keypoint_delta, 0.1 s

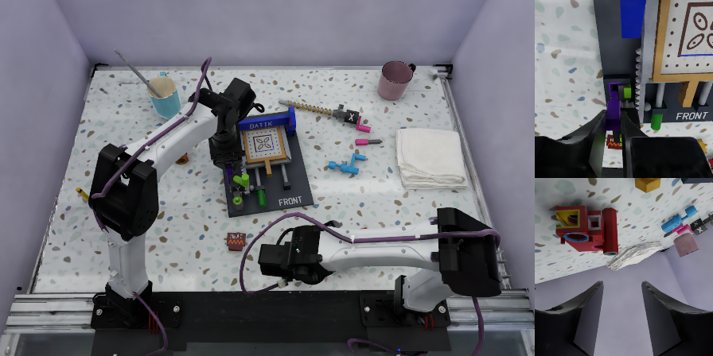R 167 836 310, 30 79 53, -47 -36 81, 48. L -96 853 506, -3 97 24, 99 0 14, 15. Camera 949, 0 88 48, 100 0 0

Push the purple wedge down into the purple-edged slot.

R498515497495503491498512486 L500501500484501497514501501
